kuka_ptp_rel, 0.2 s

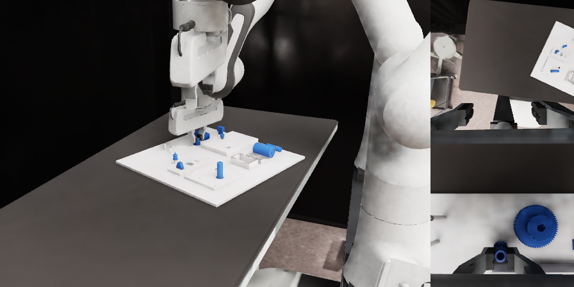R joints -3 31 2 -129 -3 160 71, 533 -253 29, 0 0 -100, -41 -91 0, 14. L joints 1 -38 0 -157 1 120 44, 335 261 316, 1 1 -100, 4 -100 -1, 78. Camera 75 988 530, 29 -89 -37, -95 -31 0

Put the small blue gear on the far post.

R: PTP_REL {A1 -0.50, A2 -0.50, A3 0.45, A4 -0.09, A5 -0.04, A6 -0.51, A7 -0.18}
R: GRIP(0.0)
